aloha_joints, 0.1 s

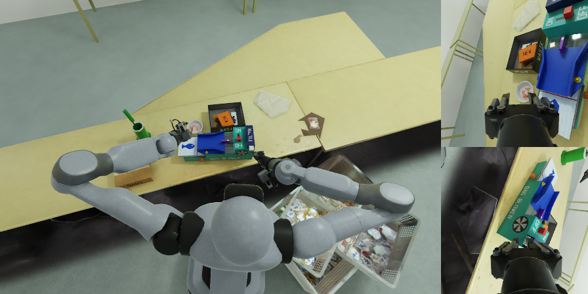R joints 33 24 -80 135 -11 -31 -37, 436 -92 170, 60 39 -70, 49 51 71, 18. L joints 96 35 -44 -120 -66 22 -11, 553 250 211, 72 -17 -67, -67 -39 -63, 45. Camera -95 41 1249, 46 3 -89, 6 -100 0
[1.668, 0.604, -0.772, -2.101, -1.150, 0.383, -0.200, 0.50, 0.581, 0.413, -1.396, 2.356, -0.187, -0.540, -0.641, 0.20]

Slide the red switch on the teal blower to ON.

[1.668, 0.604, -0.772, -2.101, -1.150, 0.383, -0.200, 0.52, 0.571, 0.541, -1.327, 2.295, -0.155, -0.572, -0.687, 0.00]
